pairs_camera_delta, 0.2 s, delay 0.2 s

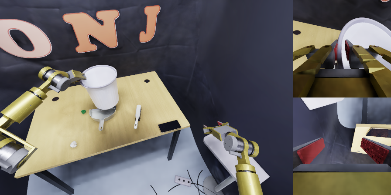R 417 176 902, 1 -8 100, -97 24 3, 83. L -429 -125 940, -1 -7 100, 92 -40 -2, 15. Base. Camera 922, 0 -71 -70

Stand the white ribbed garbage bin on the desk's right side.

L: position x=+0 y=+0 z=+0 grip=-15 | base forward=+19 left=+2 turn_left=-2.2
